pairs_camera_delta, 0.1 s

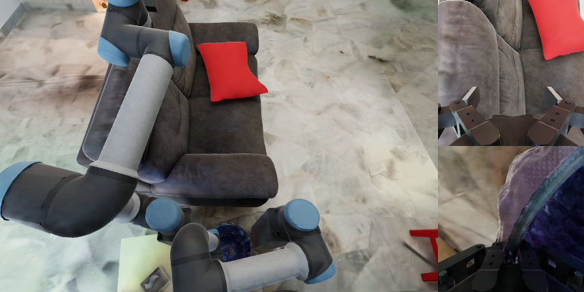R 1 693 1157, 40 39 83, 35 -90 25, 9. L -244 -361 778, -5 2 100, 100 5 5, 84. Camera 1612, 0 -48 -87

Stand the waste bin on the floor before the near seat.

R: position x=+0 y=-17 z=-2 rotation rx=+0.1 ry=+0.3 rz=-0.2 grip=-9 | L: position x=+0 y=+0 z=+0 grip=-1
